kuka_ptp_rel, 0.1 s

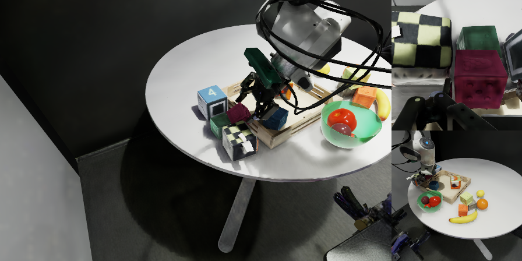R joints -3 41 20 -114 69 161 41, 609 205 75, 23 53 -82, 97 -15 17, 76. Camera 146 536 582, 65 -24 -72, -42 -90 -8

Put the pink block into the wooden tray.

PTP_REL {A1 0.07, A2 -0.03, A3 0.02, A4 -0.05, A5 0.20, A6 0.19, A7 0.05}
GRIP(35.8)
